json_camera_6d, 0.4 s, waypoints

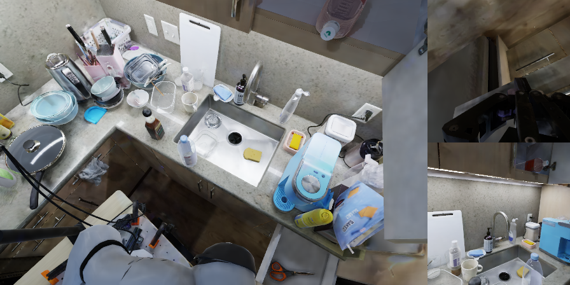R 226 724 804, 34 25 91, -44 -81 39, 0. Camera 971, 1 -45 -89
{"arm": {"position": [0.226, 0.724, 0.804], "rotation": [-0.831, 0.530, 0.168, -0.438, -0.811, 0.389], "gripper": 0.000}}

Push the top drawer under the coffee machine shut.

{"arm": {"position": [0.288, 0.666, 0.863], "rotation": [-0.727, 0.653, 0.213, -0.565, -0.745, 0.354], "gripper": 0.000}}
